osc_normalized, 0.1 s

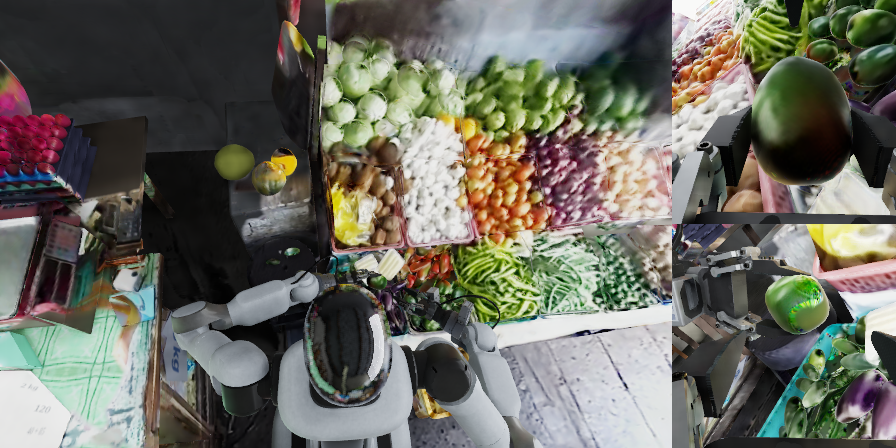R 301 -226 686, 62 75 -21, 55 -61 -57, 81. L 354 -159 667, 15 -91 -39, -56 25 -79, 57. Camera -94 26 1868, 50 -3 -86, -6 -100 1

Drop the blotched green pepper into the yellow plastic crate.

[0.018, 0.023, -0.009, 0.000, 0.000, 0.000, -0.67, 0.000, 0.001, -0.004, 0.000, 0.000, 0.000, 0.04]
